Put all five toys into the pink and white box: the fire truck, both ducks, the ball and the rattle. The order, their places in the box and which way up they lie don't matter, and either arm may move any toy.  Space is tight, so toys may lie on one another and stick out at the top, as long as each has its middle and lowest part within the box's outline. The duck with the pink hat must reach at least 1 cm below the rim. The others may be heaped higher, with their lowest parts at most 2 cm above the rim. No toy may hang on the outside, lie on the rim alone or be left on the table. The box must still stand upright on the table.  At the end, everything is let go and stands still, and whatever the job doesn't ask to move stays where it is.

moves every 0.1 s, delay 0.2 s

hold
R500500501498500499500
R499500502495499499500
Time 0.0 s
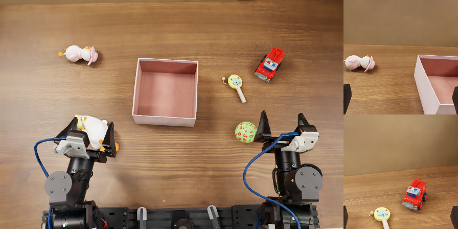C572 R571675306502502600600509498095 L451680303516507598599493485095

R498498502492499498500
R497490503491498497500
R496481505491497495500
R496482507489497494500
R494485509487495494500
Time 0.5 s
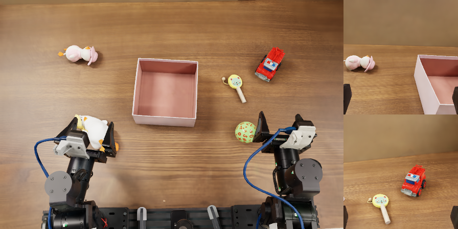C572 R571679308502516599600508497095 L451680303516507598599493485095

R492485512486494494500
R491485515485493493500
R490487518484492493500
R490489520483491493500
R490492523483490493500
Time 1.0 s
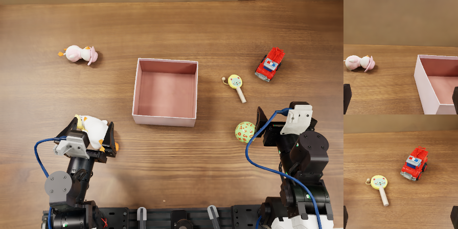C572 R570680311499543590600501500095 L451680303516507598599493485095

R489494526483490494500
R488497527483489494500
R487500528483488494500
R487502528484488495500
R487505528484488496500
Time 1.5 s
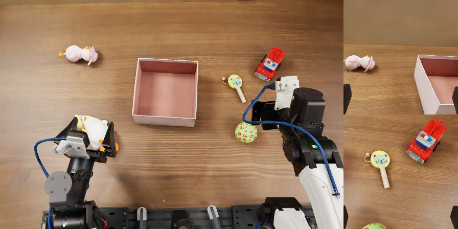C572 R568685320496573569599495511095 L451680303516507598599493485095

R487509527484488496500
R487510526485488497500
R487511525487489498500
R487512522488490498500
R488512520490490499500
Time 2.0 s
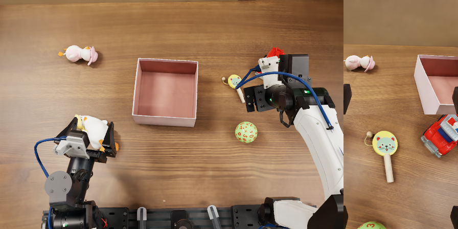C572 R565694328494590542597496524095 L451680303516507598599493485095

R489510518491491500500
R490508515493492500500
R490504513496493500500
R491500510499495501500
R492495509501496501500
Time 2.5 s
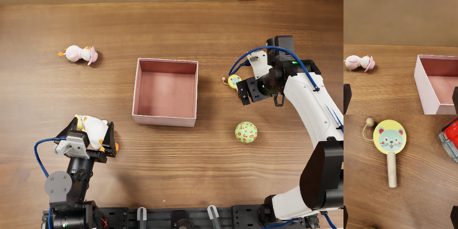C572 R563703333493597524594499533095 L451680303516507598599493485095

R493493508501497501500
R493493507502497501500
R494494507502498501500
R494494506502498501500
R495495506
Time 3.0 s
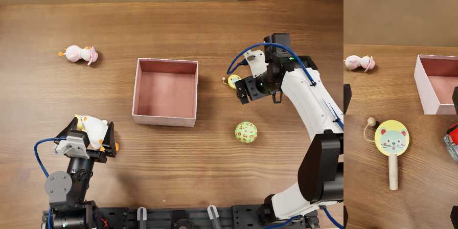C572 R562703334493597522594499535095 L451680303516507598599493485095

R497497503
R498499501
hold
hold
hold
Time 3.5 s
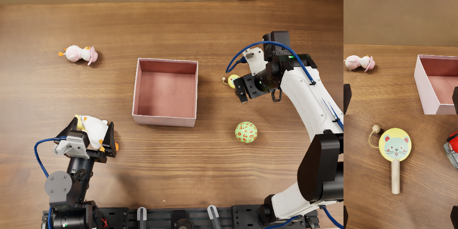C572 R561702335492597523593499537095 L451680303516507598599493485095

hold
R497511503500500500494
R493522505500500500494
R491533507499500500488
R493542502497501500488
R497544497496502500488
R499542495496503500488
R499534495496503500488
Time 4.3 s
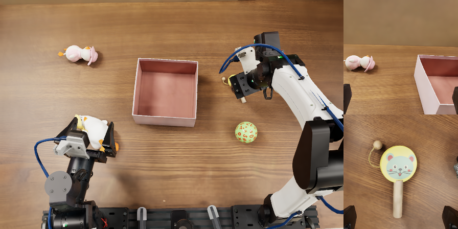C572 R557710341491596526592498539077 L451680303516507598599493485095

R500530494497503500488
R500525493497503500488
R501522492497502500488
R501517492497502500488
R502513491497502500488
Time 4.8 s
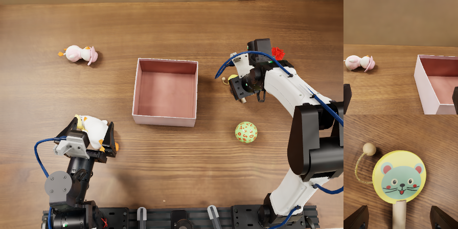C572 R556720343490596525592499538054 L451680303516507598599493485095

R502510490497502500488
R502509491497502500488
R501509491497502500488
R502509491498502500488
R502508492498502500488
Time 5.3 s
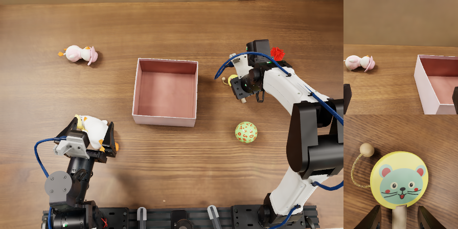C572 R556722343491596525592499538031 L451680303516507598599493485095

R501505495499502500488
R501501499500501500489
R501501499500501500491
R501500499500500499493
R501500499500500499495
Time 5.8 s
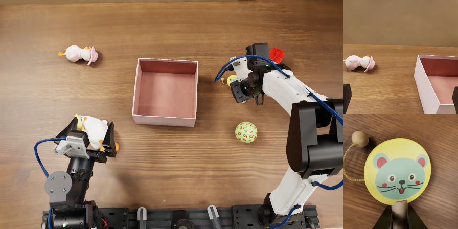C572 R556724341491597523593500537013 L451680303516507598599493485095

R501500499500500499495
R500486499500501499504
R499471499
R493450500501504499500
R488430509506507499500
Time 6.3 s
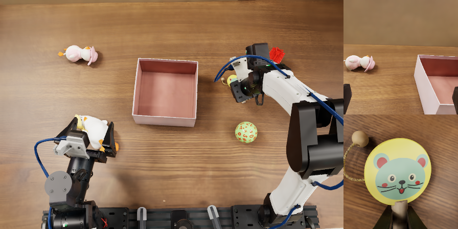C572 R556724339491597521593501536013 L451680303516507598599493485095

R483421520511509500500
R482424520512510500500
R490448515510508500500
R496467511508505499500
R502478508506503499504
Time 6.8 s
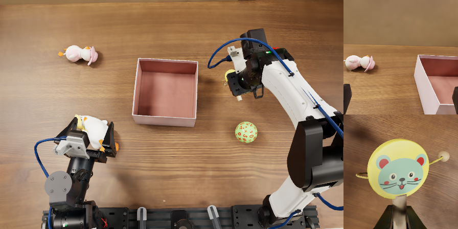C572 R550706338492598519595501530009 L451680303516507598599493485095

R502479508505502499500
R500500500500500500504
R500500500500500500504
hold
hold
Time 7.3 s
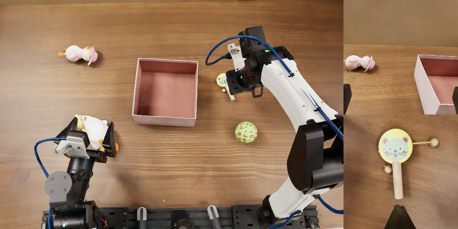C572 R550704338494598520596501527000 L451680303516507598599493485095

R499513496502498500540
R499526492503497501540
R499536491501496500531
R497534496502495500511
R496530503502496500505
R497533500498496499500
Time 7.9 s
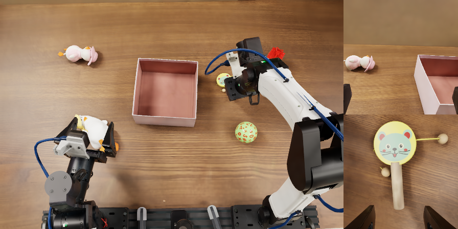C572 R550712337493597524596500527047 L451680303516507598599493485095

R499531497496497499494
R499525497497497499494
R499516497498497499488
R499511496498497499488
R499508496498498499488
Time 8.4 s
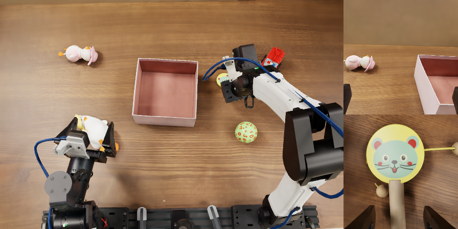C572 R549721339492596526596500528042 L451680303516507598599493485095

R499508496498498499488
R500508496498498499488
R500507496498498500488
R500504498499498500489
R500501500500499500491
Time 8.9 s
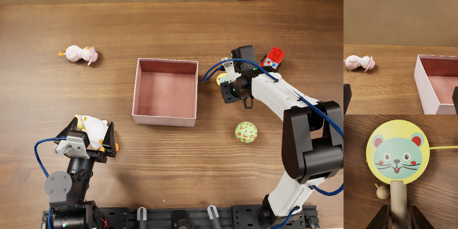C572 R549723339493597525596500529018 L451680303516507598599493485095

R500500500500500500492
R500500500500500500495
R500500500500500500495
R500487499499500500504
R499474499
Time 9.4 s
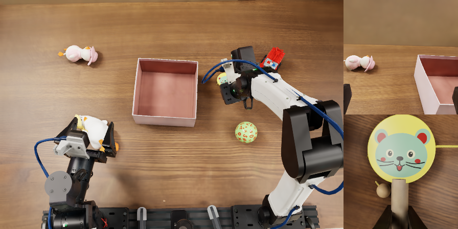C572 R549723339493597524595500531013 L451680303516507598599493485095

R496453501501497500500
R493434506504493500500
R487418514508490501500
R488432519511492502500
R486436515510491502500
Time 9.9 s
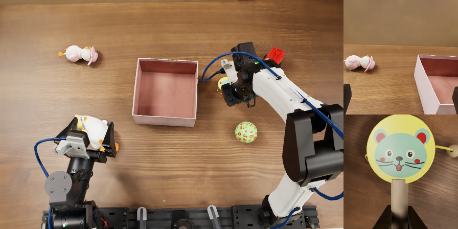C572 R549716334495599514594500534013 L451680303516507598599493485095

R486442506506491502500
R483439506507491502500
R486450509508494503500
R491463508508496503500
R496474505506498503500
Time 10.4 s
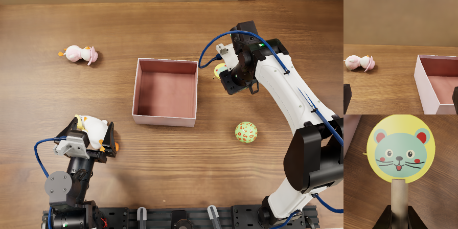C572 R544698336493598516590499544013 L451680303516507598599493485095

R497477503506499502500
R497477504506500502500
R497477504506500502500
R498479504505500502500
R498486503504500502500
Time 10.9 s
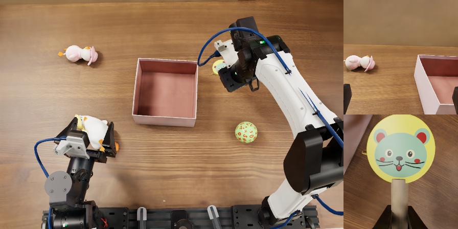C572 R543694337492598518589499546013 L451680303516507598599493485095

R499494501
hold
hold
hold
hold
